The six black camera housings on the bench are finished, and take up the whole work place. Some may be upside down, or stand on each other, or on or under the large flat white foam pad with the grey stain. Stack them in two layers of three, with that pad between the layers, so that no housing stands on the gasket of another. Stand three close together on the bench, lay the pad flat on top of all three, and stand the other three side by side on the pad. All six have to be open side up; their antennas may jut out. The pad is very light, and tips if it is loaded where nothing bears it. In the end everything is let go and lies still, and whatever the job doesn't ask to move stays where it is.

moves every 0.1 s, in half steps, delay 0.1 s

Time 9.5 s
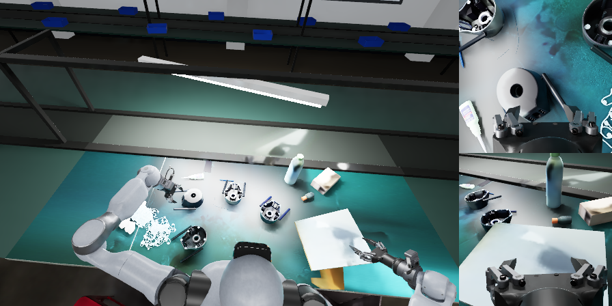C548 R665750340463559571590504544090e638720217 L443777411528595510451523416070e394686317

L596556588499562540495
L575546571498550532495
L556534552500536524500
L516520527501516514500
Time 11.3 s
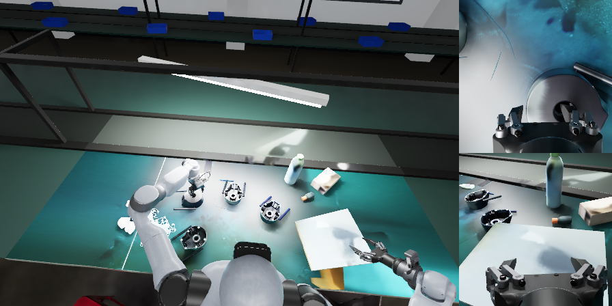C548 R665750340463559571590504544090e638720217 L460800426505600503419506442061e419690348

L502498502500500500460
L502498500500500500460
L502498500500500500460
L500500500500500500460
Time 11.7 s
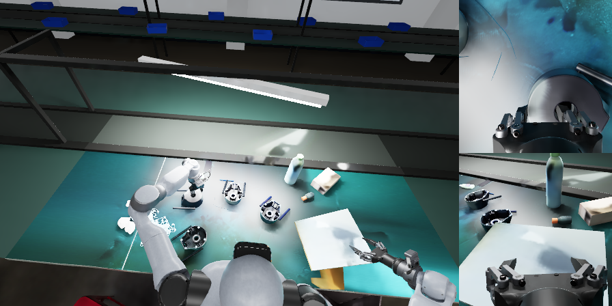C548 R665750340463559571590504544090e638720217 L460800427505600503419506442046e419689348

L500500500500500500460
L500458500
L500416500
L503400508
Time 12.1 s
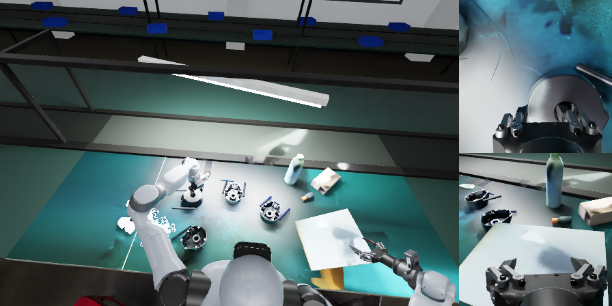C548 R665750340463559571590504544090e638720217 L460793426505600502419505441046e419687347

L504410506
L504450502
L502482504
hold
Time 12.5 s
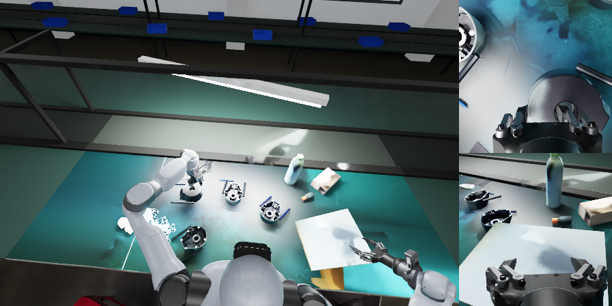C548 R665750340463559571590504544090e639720217 L460782427505600503419506441046e417682346

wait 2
R463500510502490506495 L525490480487488491490
R425498523503482514495 L552478461475478482490
R386498536503470520488e523470519 L575466451468468474490
R364498539506464524491e532460528 L588460440460462469490
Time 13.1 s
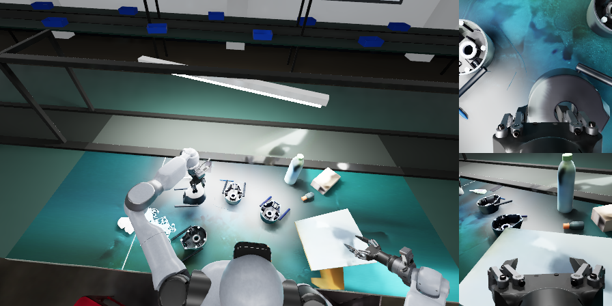C548 R651748345449553568583510554083e641719220 L471778418519597488430505429046e419682347

R358506537504464524486 L594458436458460465490e511498507
R360504537504464524491 L596458436458460465490e502498500
R358500541504464524487 L586462434456460469490
R358500541504464524491e547462577 L590462430456460467490
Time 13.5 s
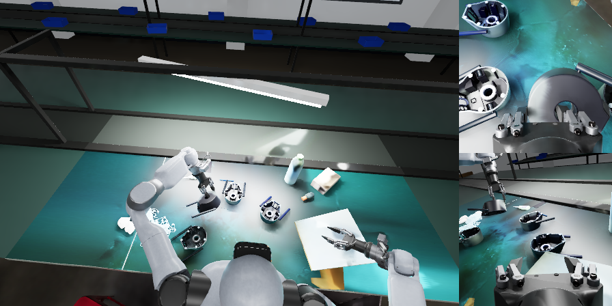C548 R622748354425539553564521574067e649712231 L491768404550581468454494411046e418684346

R358500537506464524486e548450593 L593462426456462465490
R360506535504464524490 L597460425456462465490
R360506535504464524486 L597460423454462465490e458526467
R364506537503464522491 L597460421454462465490e455530461
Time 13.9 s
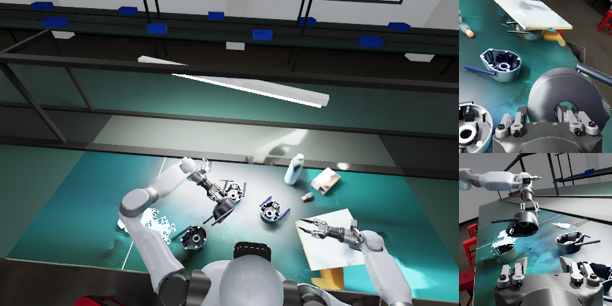C548 R592746362408520533537526589051e656701256 L512759390579552466478472407046e410691340

R368510535501464520487 L595464418454464465490
R372516533499464520491 L595462416455464463490
R397516525499472516490 L597460415456464465490
R423514519501480510495 L597458413454466465490
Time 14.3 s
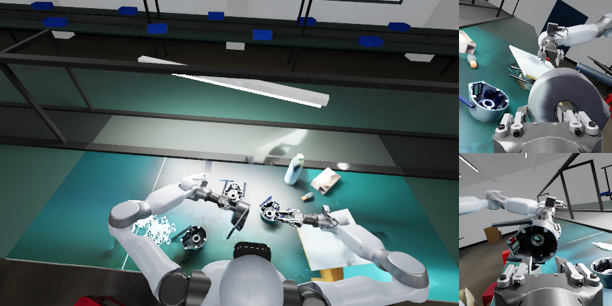C548 R565746369401505509510527596037e656687290 L531752376596519481495445416046e402698332

R463506510502490506500 L579468427464474470490
R488502505 L558480438472480478490e500504500
R504502502 L532504468485490489490e511488515
Re504510494 L513534477
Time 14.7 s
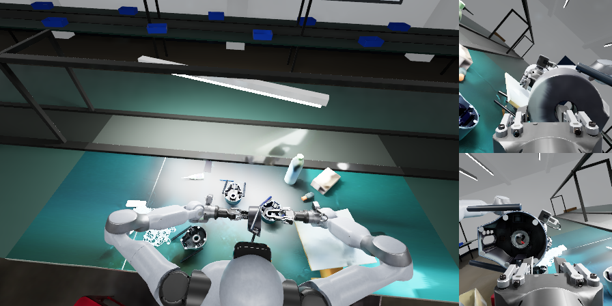C548 R561747371400503505505527596035e653687301 L544748365600500495496430429046e399702329

Re504510494 L502524498
L500508502
hold
hold
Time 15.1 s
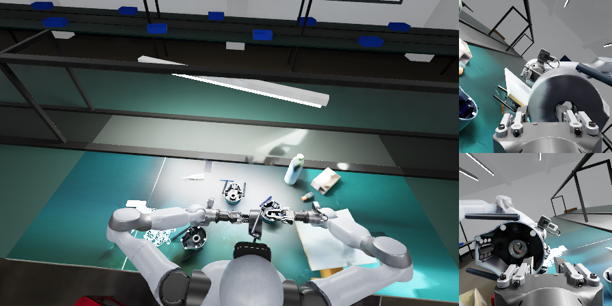C548 R561747371400502505505526596035e653688301 L544751364600501494497430429046e400702330

R474504500494500500500
R448508499490502503500
R435504494494498502500
R439500494
R446498498
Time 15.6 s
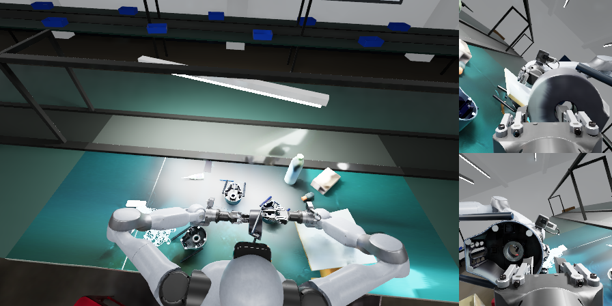C548 R550748372400502506507531595035e652688305 L544751364600501494496430429046e401702331

R452498495
R472498496500498502465e498510506
R488498495500498502465e502512498
R498500498498500500478
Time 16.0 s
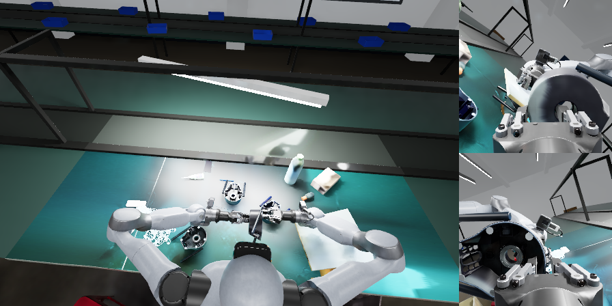C548 R544748372400501505506531595005e651688307 L544751364600501494496430429046e401702331

R500500498500500500495
R500500498500500500495
R498500498500500500495
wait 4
L500500500500498498516
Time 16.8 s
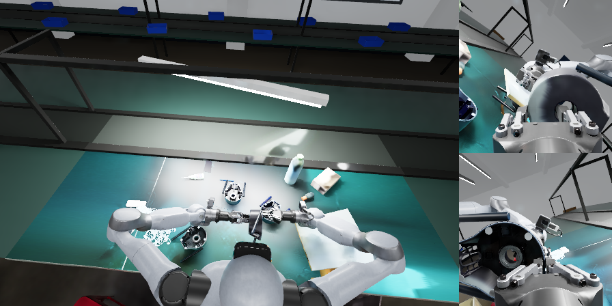C548 R544748372400502506506531595005e651689307 L544751364600501494496430429046e401702331

L500500500500498498516
L500502498498500500514e507480512
Le509474515
R530504498502498496495 L466502502
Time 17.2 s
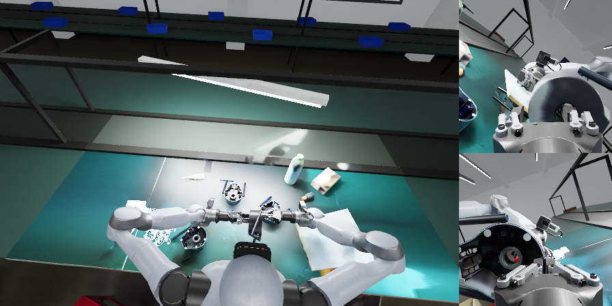C548 R544748371400502506506531595005e651689306 L544751365600500495496430429061e400700330

R560506498502498494495 L432502506502502502500
R553528509506494472495 L428518533513508515500
R525546514513486453495 L443530546524518526500
R503548522518480441495 L454536565537528538494
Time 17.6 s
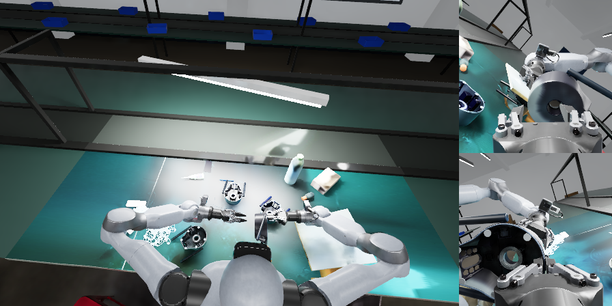C548 R552755370402521498504526596005e651684306 L532753368599510486496436423061e400695330

R497560522518478433495 L461544577543534545494
R493558518517476431495e461436545 L463540585545534545492
R493558514517476431495e449438551 L461542583543534547495
R491554517520474433495 L461544581543536547493
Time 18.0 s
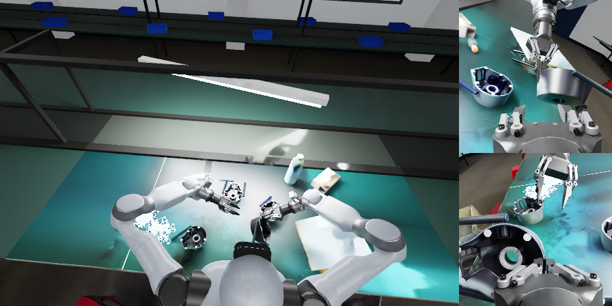C548 R553770374427568489498514599005e641671316 L524763382583548471490462408053e411685340

R491556515518474433495 L461540581545536547495
R493562513515476431495 L459540581545536547493
R495564510517474429495 L459540579543538547495
R495554508516476437495 L459540577543536547493
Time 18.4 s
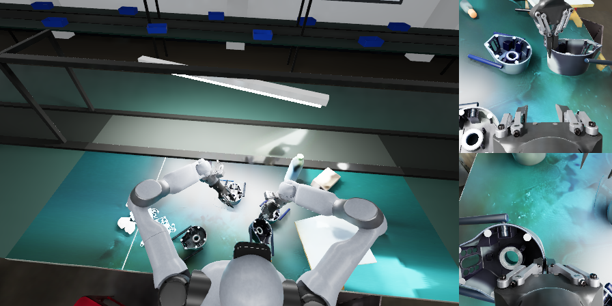C548 R552784377474596490484506599005e622660330 L517773398552581474472487405045e427675350

R497548508512480445495e374480564 L455538577545536547495
R501548508508488467495 L455536575543538547493
R494548506503494488495 L457536571541536547495
R503540508 L462528557535528538495
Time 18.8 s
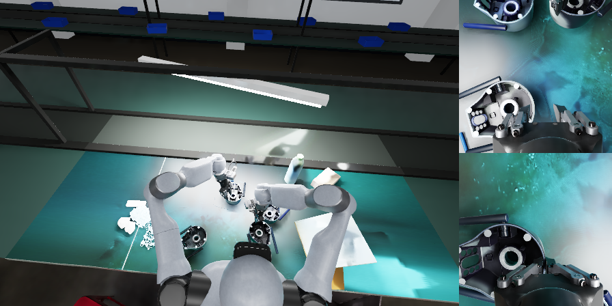C548 R551794377500600495476505597005e603657341 L510781414517598495449504414038e443668355

R502532506 L465520540524522530500
R504516506 L473510520511510519500e518494503
R502504506 L484500505503502508500e502498500
R500500506 L486498501
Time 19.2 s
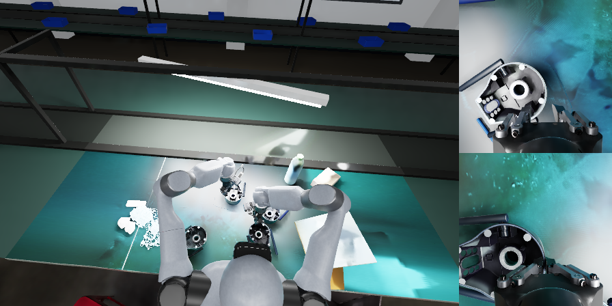C548 R551798377501600494476506597005e602660343 L508784419505600505440507420035e450666356

R500500506 L484498501
R500498506 L484496501
R500498506 L484496501
R500498504 L490496503
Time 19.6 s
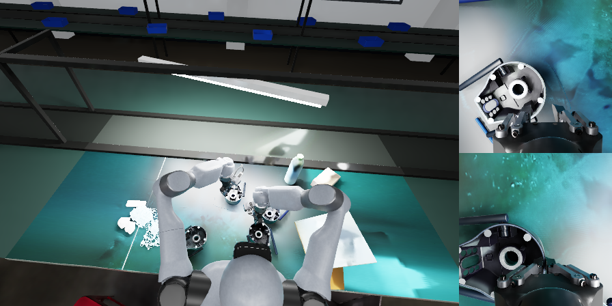C548 R551798378501600495476505597005e602660343 L506784419504600504440506420035e450666356

L494498500
hold
hold
hold
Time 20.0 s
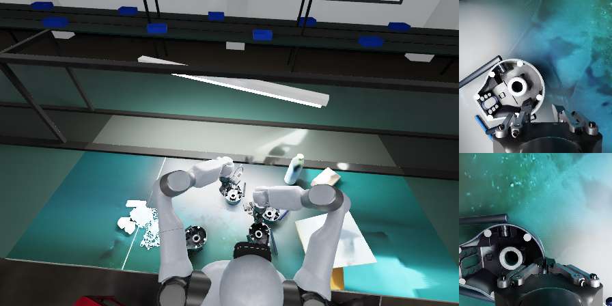C548 R551798378501600495476505597005e602660343 L506784420504600504440506420035e450665356

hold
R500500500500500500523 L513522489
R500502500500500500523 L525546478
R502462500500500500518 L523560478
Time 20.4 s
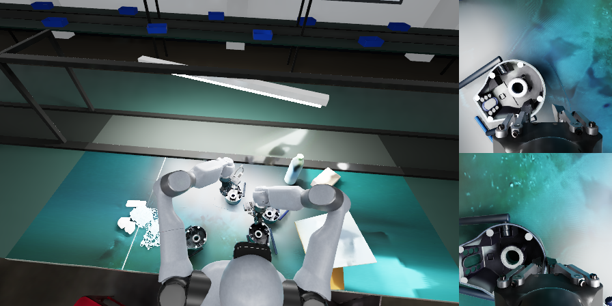C548 R551798378501600495476505597023e602658342 L508788418504600505440506420035e451667357

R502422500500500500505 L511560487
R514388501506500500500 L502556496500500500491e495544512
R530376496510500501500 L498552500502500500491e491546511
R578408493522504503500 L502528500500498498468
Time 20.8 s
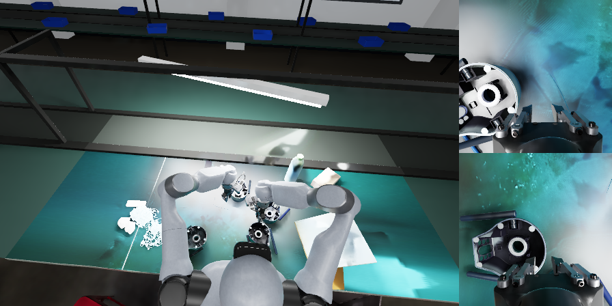C548 R555778378501600498477502597027e609649331 L509799416504600504439506421028e452673359

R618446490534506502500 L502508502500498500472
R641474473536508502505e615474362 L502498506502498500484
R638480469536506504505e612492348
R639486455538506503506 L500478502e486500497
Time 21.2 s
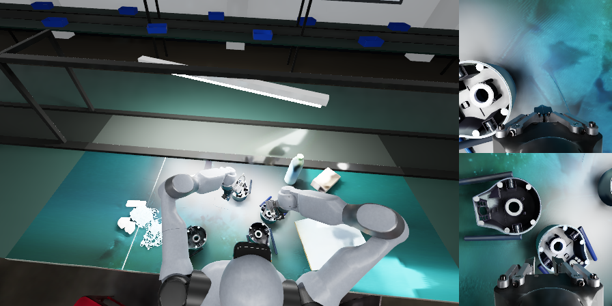C548 R582768378501596527482473595031e629643303 L509800416504600504440506420000e451675359

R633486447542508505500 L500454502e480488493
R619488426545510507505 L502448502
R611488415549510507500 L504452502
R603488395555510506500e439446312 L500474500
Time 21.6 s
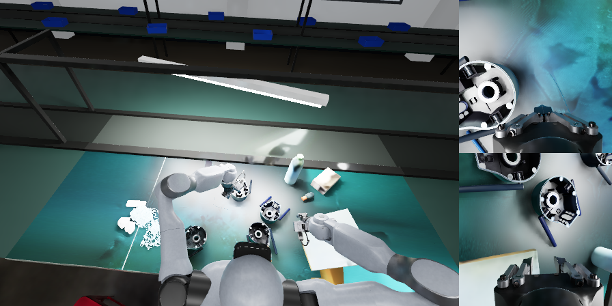C548 R608764370502583556487445582037e643647268 L510791416504600504440506420000e449673358

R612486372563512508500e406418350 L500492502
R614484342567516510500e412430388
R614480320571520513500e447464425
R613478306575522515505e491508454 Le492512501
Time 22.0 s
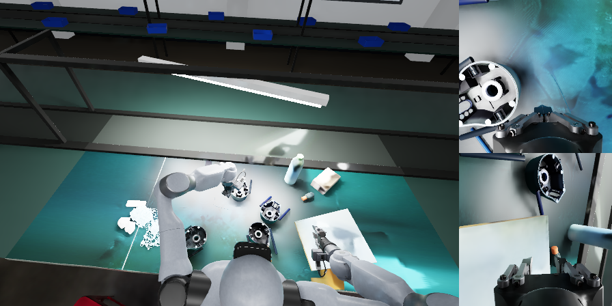C548 R626761354503558581490419558037e638642249 L510790416504600505440506420000e448672358

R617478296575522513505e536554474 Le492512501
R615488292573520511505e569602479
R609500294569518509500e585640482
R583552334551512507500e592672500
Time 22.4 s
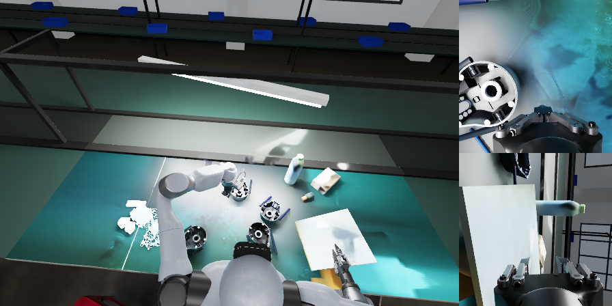C548 R645755327511517598500402517043e643654244 L510790416504600505440506420000e447673358

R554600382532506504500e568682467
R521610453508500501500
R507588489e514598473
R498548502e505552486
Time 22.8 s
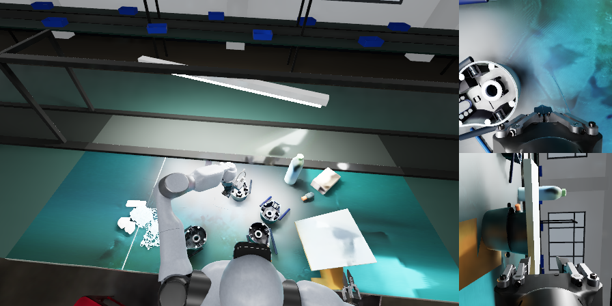C548 R652774312513504599501400503043e653678240 L510790416504600505440506420000e447673358

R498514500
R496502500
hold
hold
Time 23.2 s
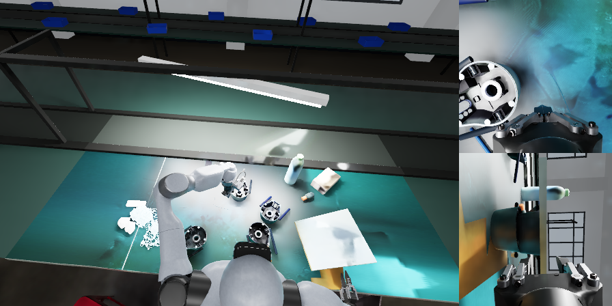C548 R652776312513504599501400504043e653683238 L510790416504600505440506420000e448673358

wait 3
L511498507500502500534
L521496517500504500534
L530494522500504500527
L530494522500504500509
L528494522
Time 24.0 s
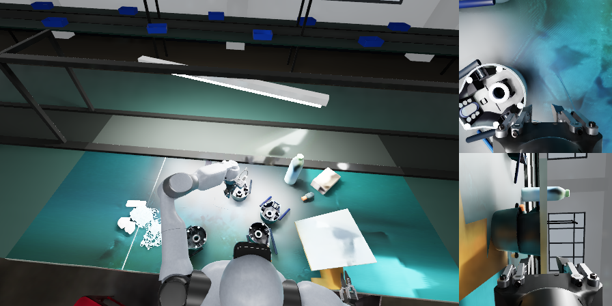C548 R652776312513504599501400504043e653683238 L514789420504600504438506422034e452675359

L528494522e519522509
L525496520500502498500e514524507
L527498516
L515524509
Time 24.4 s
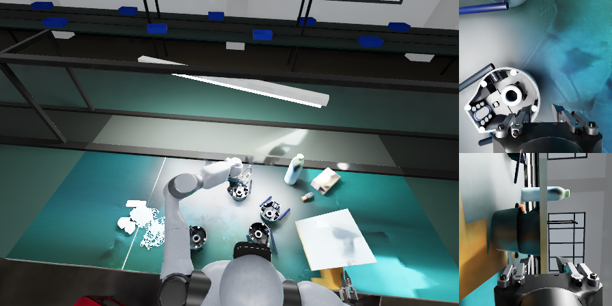C548 R652776312513504599501400504043e653683238 L519789424504600504437506422034e456679361

L506552504
L500566498500502500492
L500560500500502500492e502550506
L502532500500502500469e496538504
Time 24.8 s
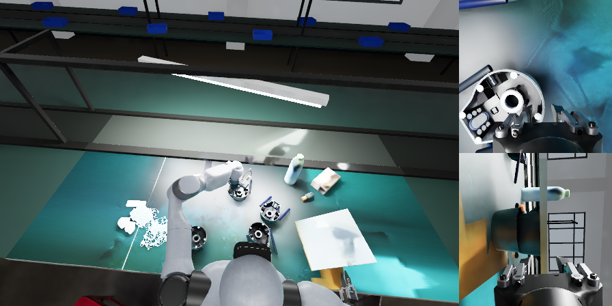C548 R652776312513504599501400504043e653683238 L519800424504600505436506423028e458684362

L504510498498500498472
L502498502500500500484
hold
L498478502
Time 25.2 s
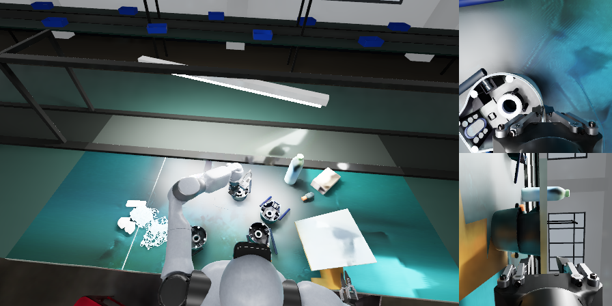C548 R652776312513504599501400504043e653683238 L520801424505600504436506423005e457687362

L498456502
L500446504e482484495
L504450502e482488495
L508472499
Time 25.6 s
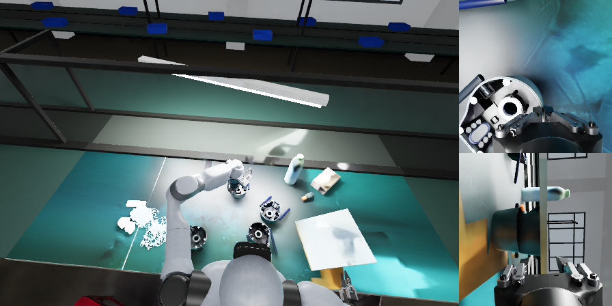C548 R652776312513504599501400504043e653683238 L519792424503600504437505423004e456685362

L506488500
L504496500
L504496500
L504496502
L504496502
L502496500
hold
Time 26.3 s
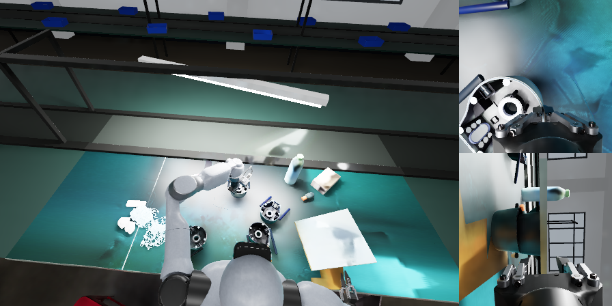C548 R652776312513504599501400504043e653683239 L519791424504600504436506423004e455684361

hold
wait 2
R505498522 L508502467500498500497
R509494542 L516504435
R512490553e488500473 L527506396500498498497
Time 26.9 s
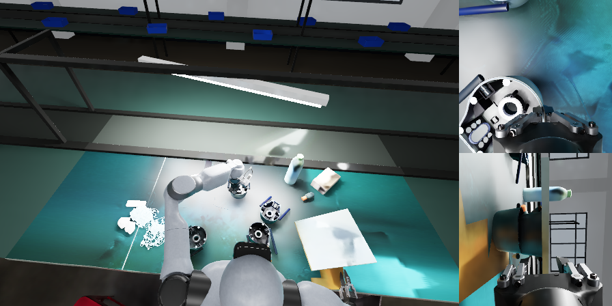C548 R652776316512505599501400505043e653683238 L521791418504600505438506422004e452682361

R511494551e488506467 L532506374500496498497
R511490549 L533506362498498500497
R507492546 L535506361498500500497
R506494526504498500462e493510478 L529506386498500500497
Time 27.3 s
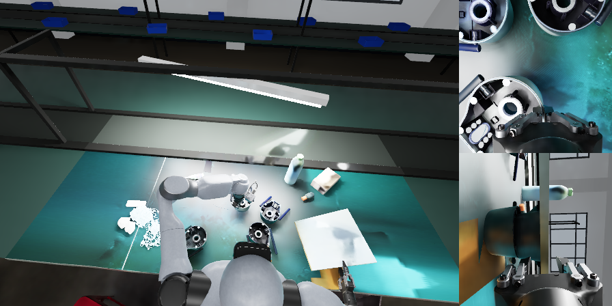C548 R654776325513505599501400505043e651683234 L527792393504600505442506419004e447680359

R503494512504498500462e488510469 L522508406
R510498497502502500475 L513524449500500500497
R504498500500502500494 L506538476
R504498500 L500538494
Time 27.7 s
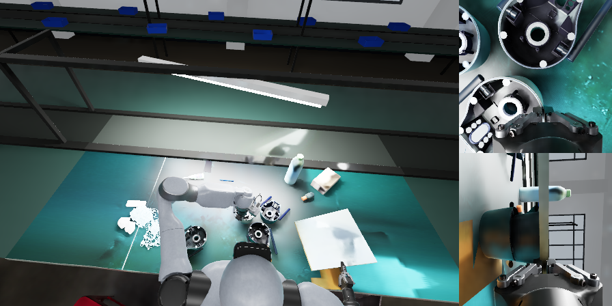C548 R654775327512503599502400503006e650684230 L530796381504600504442506419004e447681360

R504498500e486504471 L498532500e514498503
R504472498e473484454 L498518502e516484501
R504446498 L496506504
R500438502502500500506 L496504504
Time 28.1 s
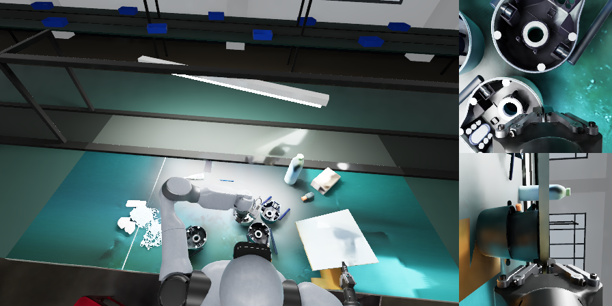C548 R655771326513504599501400504006e646681226 L530800380504600504442506419004e449681360

R496440504 L498504502
R496464504 L498504502e508486499
R496486502 L498504502e508486499
R496496502 L496504504
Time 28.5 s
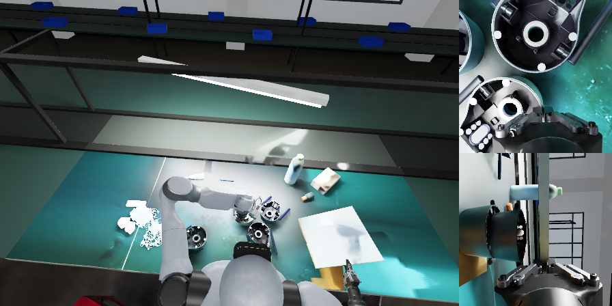C548 R655764327513503599501400503006e642675221 L530800380504600504442506419004e450680360

R496498502 L496502502
R496498502
R496498502
hold
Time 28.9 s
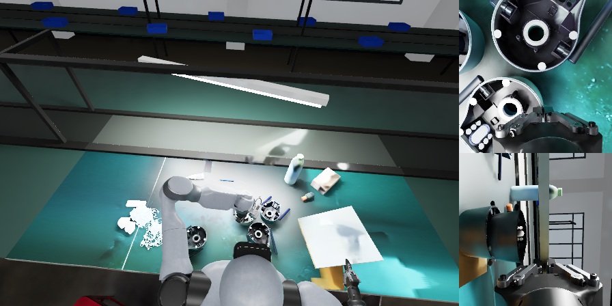C548 R654764327513503599501400503006e642675221 L530800380504600504442506419004e450680360

hold
hold
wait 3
R469504522500490500500 L500502500500500500525
R437508542500482500500 L500502500500500500525
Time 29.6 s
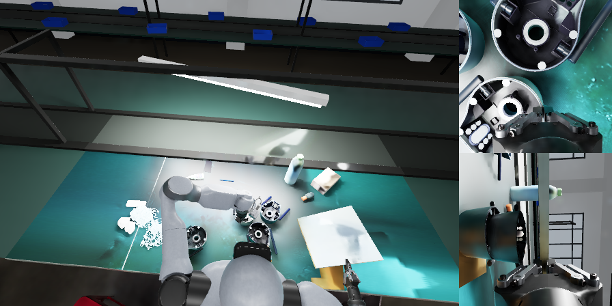C548 R652764328510504599501400503006e644677223 L529800380503600504442505419008e450679360

R402510565500472500500 L500466500500500498519
R385512576500468500500 L498434500500500498506
R379512582500466500500e545526579 L468420494500508500500e472420472
R377514582500466500500e546528587 L437428482498516502500e455412461
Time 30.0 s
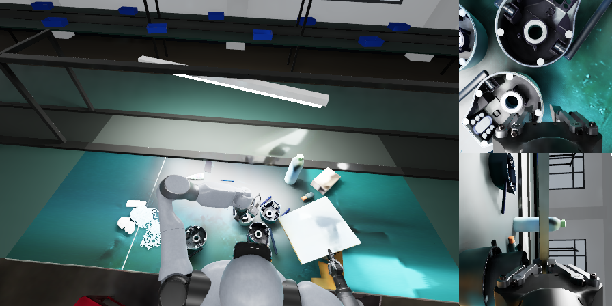C548 R630766343488504599500400504006e650681232 L527791380504600503441505420028e445673357

R375518578500466500500 L396458477498520504500
R377516578500466500500 L380484470496524504500
R379512580500466500500 L369498461492524507500
R379510580502466500500 L373496462494526506500
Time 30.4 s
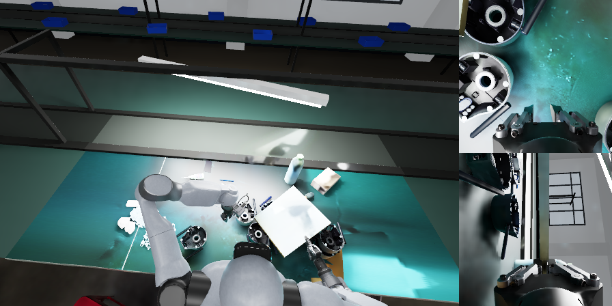C548 R604770359464505593499400505006e657689250 L503785375501600501428501430028e430662347

R381512578502466500500 L375498464494524504506
R385514578500466500500 L377498464494522504506
R412518562500474500500 L404498472496518504505
R437524548502482500500 L430498479496514502500
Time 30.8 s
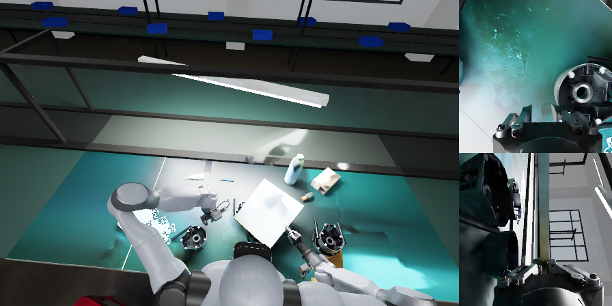C548 R580773374443504582499400504006e660698267 L479785369497600498418497443033e415660335

R468534526500490500500 L467498488498508502500
R485532515e496532524 L492498495
R498538504e497530512 L502498498e496506498
R498538502 Le494508498
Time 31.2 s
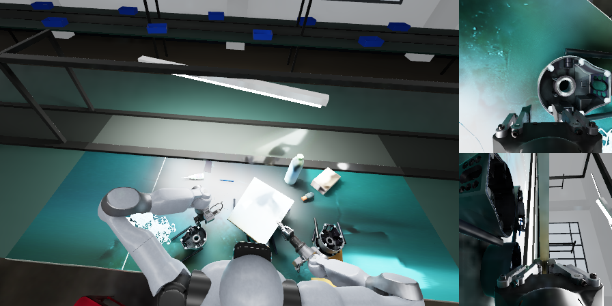C548 R575779378440504580499400504006e659704277 L474785368496600497416495446034e411660331

R500538502 L504498498
R502540500
R504540498
R504538498
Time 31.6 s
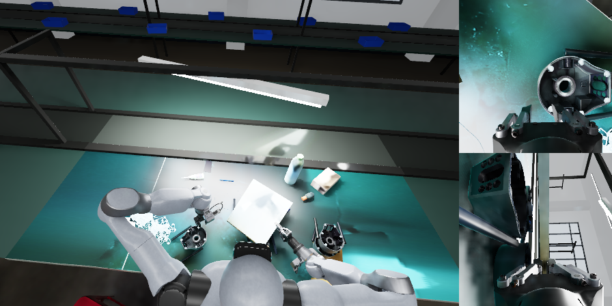C548 R575785378439504579499400504006e658708281 L475785368496600497416495446034e410661331

R504524498
R502512498
R502506500
R502506500
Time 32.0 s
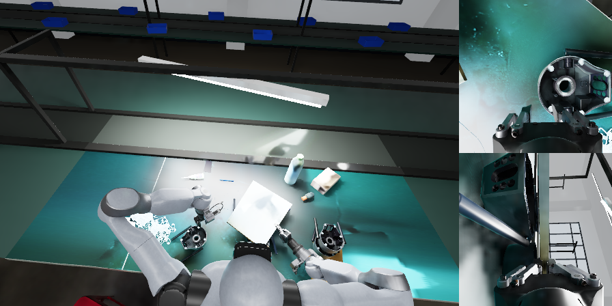C548 R575788378440504580499400504006e658710283 L475785368496600497416495446034e410661331

R502506498
R502504498
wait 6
R500504500500498500514
R500508500500498500514
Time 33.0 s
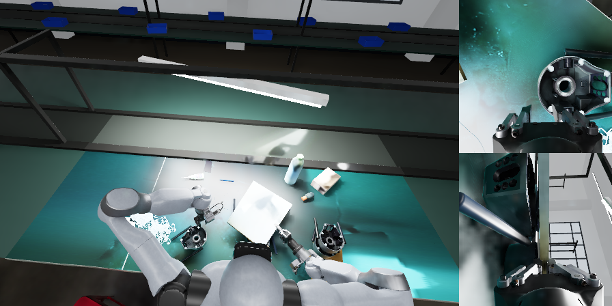C548 R576788378440504580499400504010e658710283 L475785368496600497416495446034e410661331

R498510500500500500526
R498512498500500500518
R522508470500500500511
R544504443
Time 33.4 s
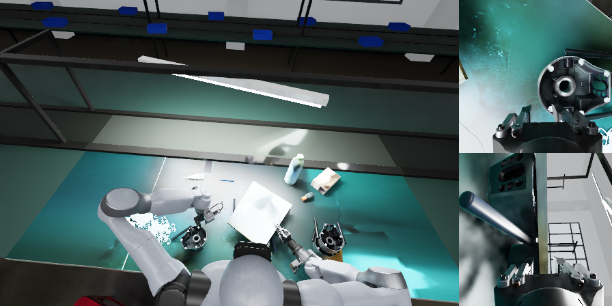C548 R576790376439503579499400503035e658708280 L475785368496600497416495446034e410661331

R579494427488506497500
R595478424478512497500
R610456435470520498500
R609446447464522498500
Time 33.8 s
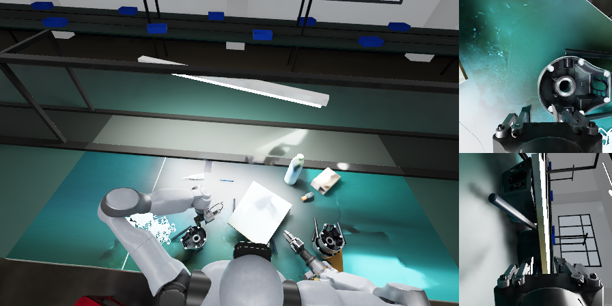C548 R596788361446518583497402520035e658694261 L475785368496600497416495446034e410661331

R609434457458528499500
R608434459452532497500e436370374
R590436464450532495500e430376412
R572452465443530494500
